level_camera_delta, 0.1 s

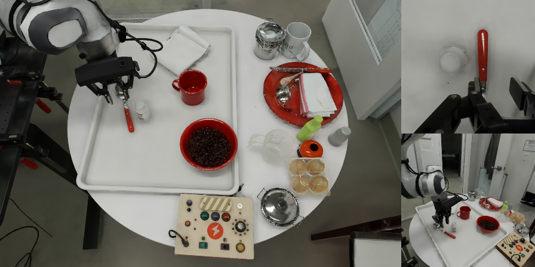R -247 650 449, 5 98 -20, -95 -1 -30, 37. Camera 741, -1 89 45, 100 1 0

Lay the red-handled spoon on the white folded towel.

R505506500500497499501
